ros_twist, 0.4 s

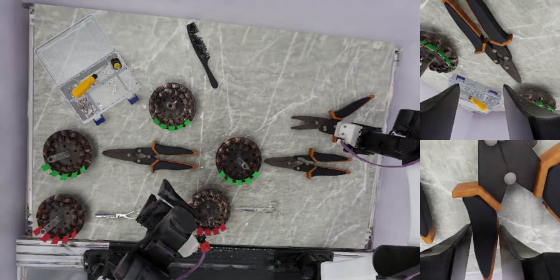R 423 -419 34, 8 28 -96, 99 -14 5, 32. L 273 160 170, 23 -11 -97, -77 59 -25, 52. Camera 477 96 804, -10 -8 -99, 5 -100 8

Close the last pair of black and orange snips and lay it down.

right_twist: {linear: {x: 0.000, y: 0.000, z: -0.003}, angular: {x: 0.00, y: -0.01, z: 0.01}}
right_gripper: {position: 0.000}
left_twist: {linear: {x: 0.000, y: 0.000, z: 0.000}, angular: {x: 0.00, y: 0.00, z: 0.00}}
left_gripper: {position: 0.052}
